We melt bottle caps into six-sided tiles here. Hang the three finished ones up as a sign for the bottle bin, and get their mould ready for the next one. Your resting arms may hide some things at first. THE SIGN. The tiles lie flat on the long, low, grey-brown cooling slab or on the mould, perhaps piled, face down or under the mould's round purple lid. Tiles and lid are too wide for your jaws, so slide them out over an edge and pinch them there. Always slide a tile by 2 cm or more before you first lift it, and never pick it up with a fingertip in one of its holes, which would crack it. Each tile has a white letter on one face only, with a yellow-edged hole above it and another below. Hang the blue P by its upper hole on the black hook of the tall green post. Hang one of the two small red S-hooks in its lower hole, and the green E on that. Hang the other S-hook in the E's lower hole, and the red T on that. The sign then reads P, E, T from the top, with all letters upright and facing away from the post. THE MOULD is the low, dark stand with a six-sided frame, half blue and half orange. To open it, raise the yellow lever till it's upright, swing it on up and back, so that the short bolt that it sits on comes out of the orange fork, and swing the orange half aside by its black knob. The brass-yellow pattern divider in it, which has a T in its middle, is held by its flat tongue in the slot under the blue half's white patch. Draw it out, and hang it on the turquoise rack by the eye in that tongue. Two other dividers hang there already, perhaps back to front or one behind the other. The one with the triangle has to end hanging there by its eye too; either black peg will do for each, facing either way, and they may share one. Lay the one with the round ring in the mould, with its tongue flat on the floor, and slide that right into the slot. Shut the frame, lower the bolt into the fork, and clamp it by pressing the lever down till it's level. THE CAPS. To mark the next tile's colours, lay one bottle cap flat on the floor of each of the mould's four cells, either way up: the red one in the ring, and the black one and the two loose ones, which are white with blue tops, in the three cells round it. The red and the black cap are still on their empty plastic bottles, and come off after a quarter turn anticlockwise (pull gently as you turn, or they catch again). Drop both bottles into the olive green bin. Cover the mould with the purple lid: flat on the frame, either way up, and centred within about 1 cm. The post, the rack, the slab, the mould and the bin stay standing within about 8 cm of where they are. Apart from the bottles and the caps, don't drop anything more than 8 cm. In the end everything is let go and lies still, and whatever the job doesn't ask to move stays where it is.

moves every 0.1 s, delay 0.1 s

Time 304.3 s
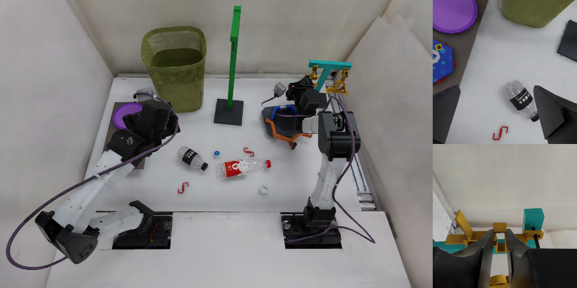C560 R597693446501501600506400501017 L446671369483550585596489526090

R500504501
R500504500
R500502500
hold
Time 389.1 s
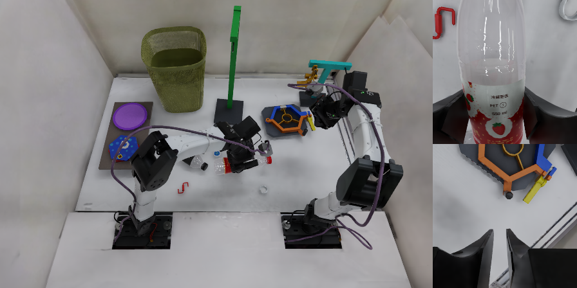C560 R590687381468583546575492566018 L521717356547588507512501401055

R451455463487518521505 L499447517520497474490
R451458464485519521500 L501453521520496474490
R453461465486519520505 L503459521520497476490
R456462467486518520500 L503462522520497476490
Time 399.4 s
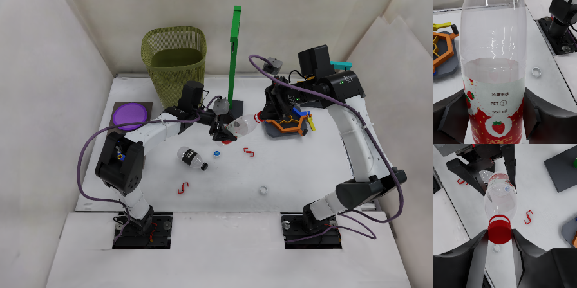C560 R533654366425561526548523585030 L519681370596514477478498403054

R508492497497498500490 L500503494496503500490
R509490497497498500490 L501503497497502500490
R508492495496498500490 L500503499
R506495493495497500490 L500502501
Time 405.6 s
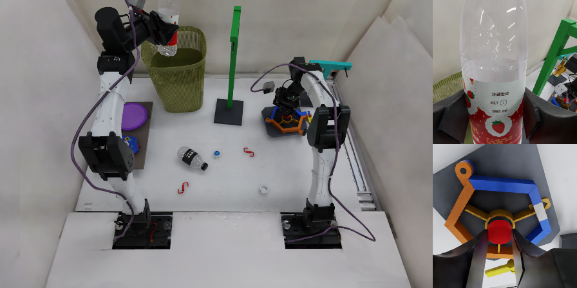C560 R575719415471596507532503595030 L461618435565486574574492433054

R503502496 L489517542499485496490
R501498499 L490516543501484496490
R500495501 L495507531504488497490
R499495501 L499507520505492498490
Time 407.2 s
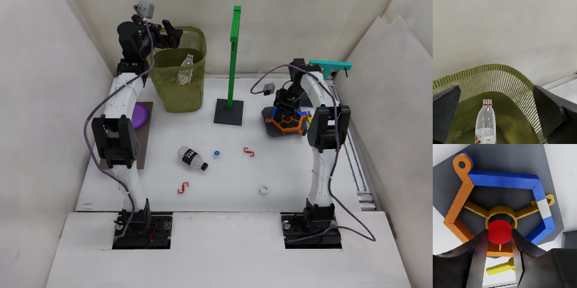C560 R576720414474596506532503595030 L456637454547485587586486451089

L499490496
L499491496
L498493489
L496495483
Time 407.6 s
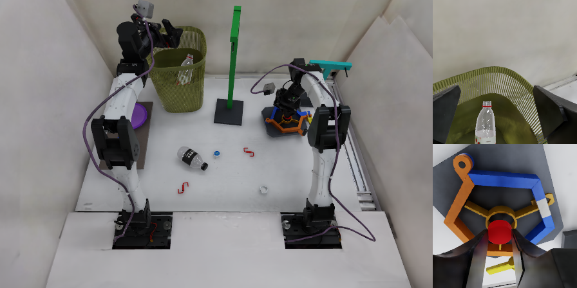C560 R576720414474596506532503595030 L456634453546482587586487451089

L495497477
L494494475
L494495476
L493498480
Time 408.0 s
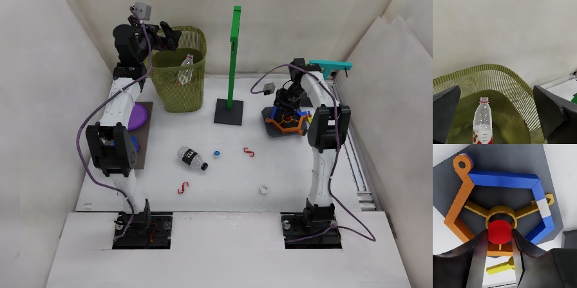C560 R576720414474596506532503595030 L456631444546482587586488451089

L494502486
L494506491
L495509494497500500500
L494510495496500500500
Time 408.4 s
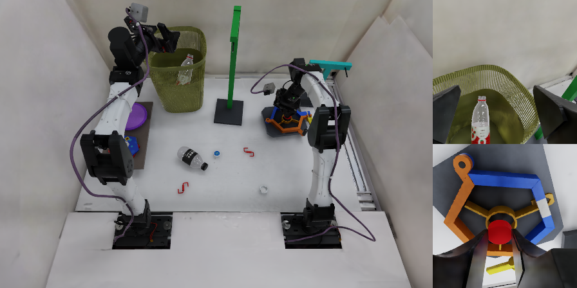C560 R576720414474596506532503595030 L455628439546480586586488451089

L494509495496500500500
L494507495497500500500
L494509495496500500500
L495511498496501500500
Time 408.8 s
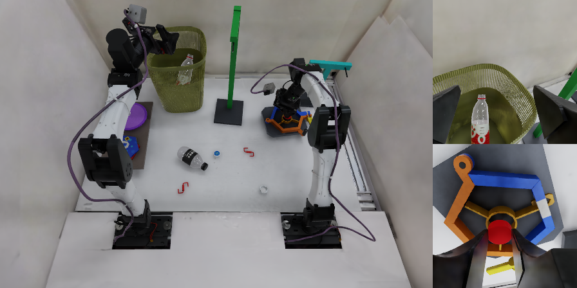C560 R576720414474596506532503595030 L455627436546480586587489451089

L495513501496501500500
L496515504495501500500
L497516505495501500500
L498514504496501500500
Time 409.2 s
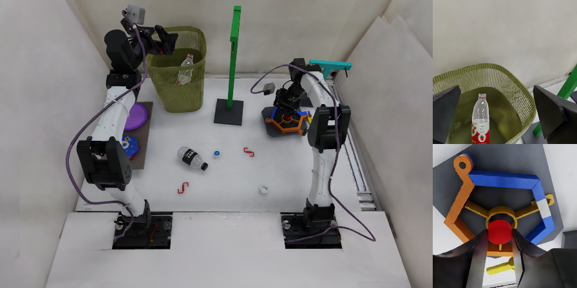C560 R576720414474596506532503595030 L454626435546480587587489452089

L498513504496501500500
L498513504496501500500
L499511504496501500500
L500511504496501500500
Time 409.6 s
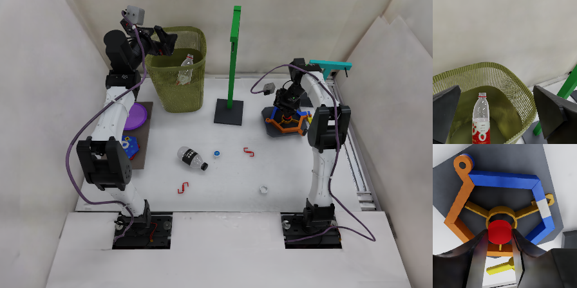C560 R576720414474596506532503595030 L453627435546480587587488451089

L501510504497500500500
L500508504
L500507504
L500505504
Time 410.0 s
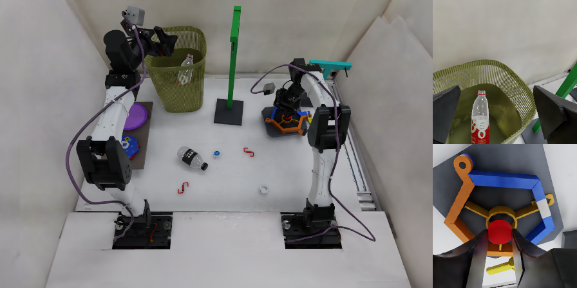C560 R576720414474596506532503595030 L454629435547482587586488451089

L500504503
hold
hold
L499498500
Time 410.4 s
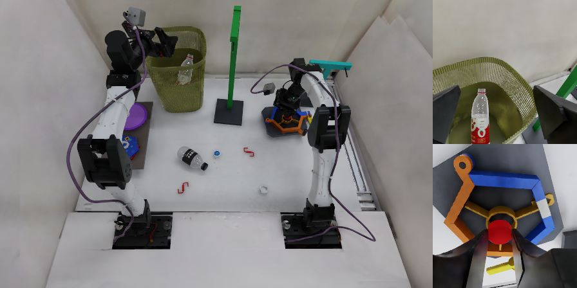C560 R576720414474596506532503595030 L454631436547484587586487451089

L499498500
L499498499
L499498499
L499498499
L500498499
L500498499
L500498499
R500504501 L499497499
R500507501 L499497499
R500507501 L500497499
R500510500 L500497499
R500510501 L500497499
R500509501 L500497499
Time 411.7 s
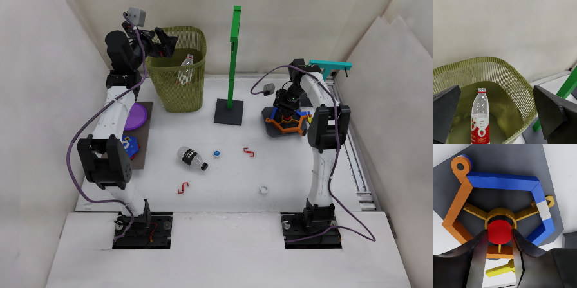C560 R576721415474596506532503595030 L453631436546484587586487451089

R500509501 L500497499
R500511500 L500497499
R500511499 L500497499
R500508499 L500497499
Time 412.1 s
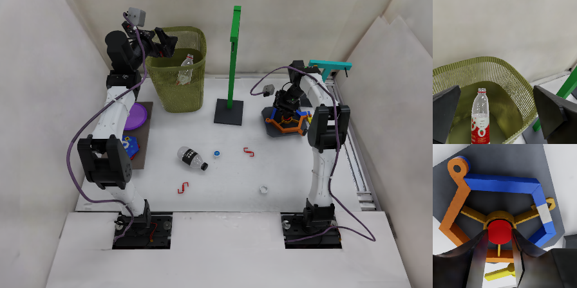C560 R576723415474596507532502595030 L453631436546484587586487451089

R500504501 L500497499
R500503501 L500497499
R500503500 L500497499
R500503499 L500497499
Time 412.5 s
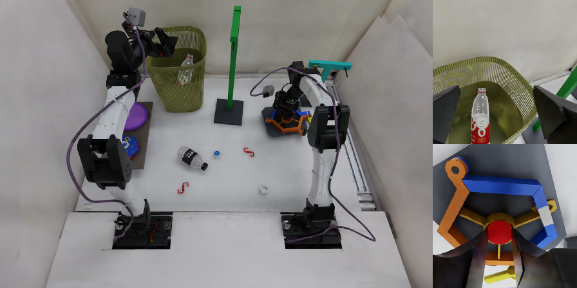C560 R576724415474596507532502595030 L453631436546484587586487451089

R500503499 L500497499
R501503499 L500497499
R501502499 L500497499
R500502499 L500497499
R500502499 L500497499
R500502499 L500498499
R500502499 L500498499
R500502499 L500498499
R500502499
R500502499
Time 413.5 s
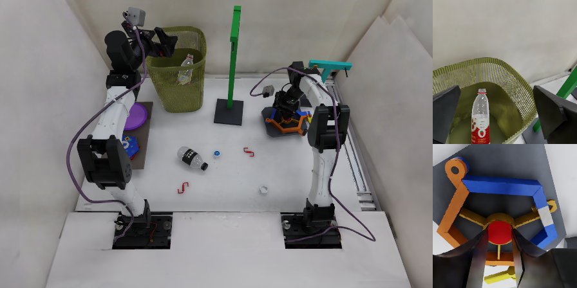C560 R576724415474596507532502595030 L453630436546483587586487451089

R500502499
R500502499
R500502499499500500514 L505507487499506505500
R500502499499500500510 L510513474498511510500
R500502499499500500508 L511515472498511511500
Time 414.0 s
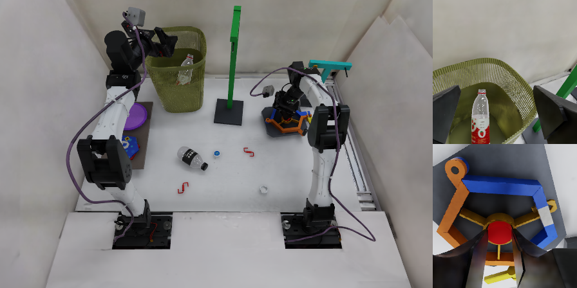C560 R576724415474596507532502595041 L454630434549483586585489449089

R500496499 L514521467497514514500
R500490499 L516528465495516516500
R500488499 L513533473493514514500
R500482502 L513540472492516516500
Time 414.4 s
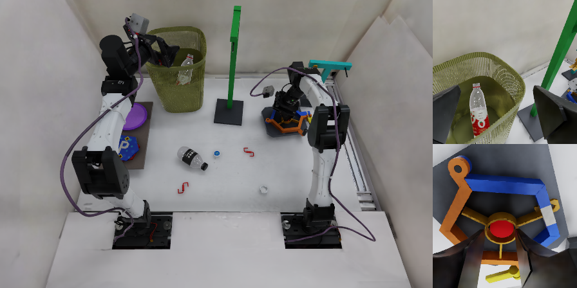C560 R576723414474596506532503595039 L458630423560488579580500439089

R500477502 L513544471492518518500
R500476501 L512552468492520520500
R500476500 L512556467492522521500
R500484498 L510559468492523521500
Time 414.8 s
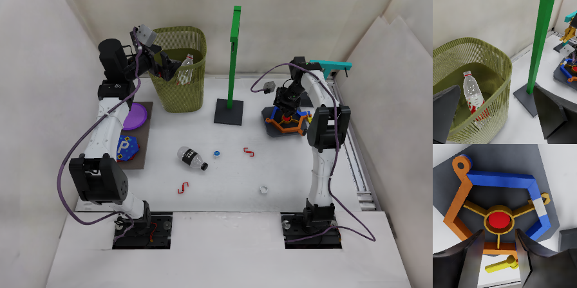C560 R576717415474596507532502595039 L461638416572501569569511428089

R500491498 L510561469491523521500
R500496498 L509562469491524521500
R500498499 L508562468491524521500
R500497501 L508560469491524521500
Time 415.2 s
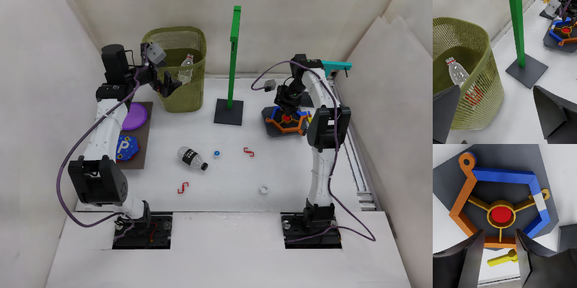C560 R576715414474596505532504595039 L463651408581519555551521417089

R500496502 L507558470492524520500
R500497502 L508558469491525519500
R500498502 L508558466491525519500
L510556464490526518500
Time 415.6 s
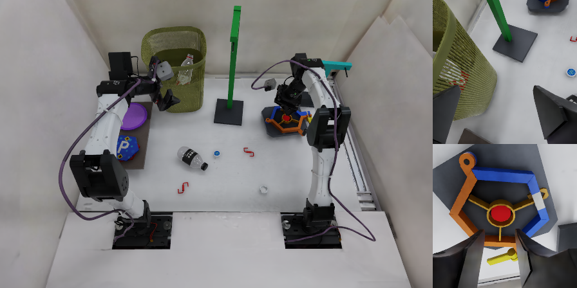C560 R576714415474596506532503595039 L463663403584536542534527410089

L512554462490526518500
L510553463491525519500
L507553464491524520500
L505553464491523520500
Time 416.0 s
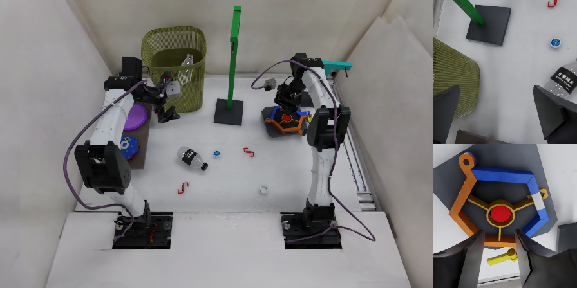C560 R576714415474596506532503595039 L467677394582554520505528404089

L504553464490523520500
L504553463490523520500
L503556461488522521500
L502559459487522521500
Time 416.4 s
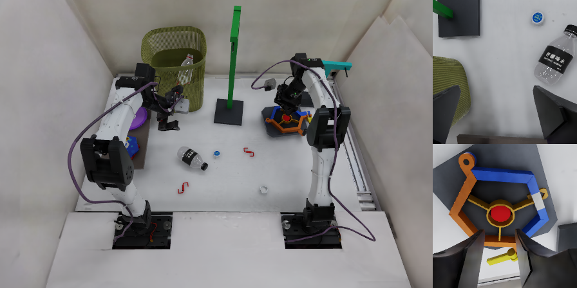C560 R576714415474596506532503595039 L469687389574567507484528405089

L501559459487522522500
L500555461487520521500
L498549464488518519500
L497542467488515516500
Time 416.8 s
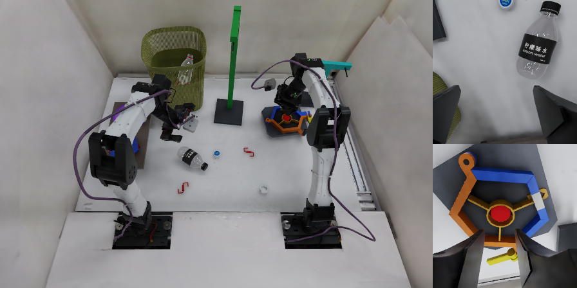C560 R576714415474596506532503595039 L471701380557582492459519411089

L496532473488511512500
L496529475489509510500
L497527475489508509500
L498527473488508509500
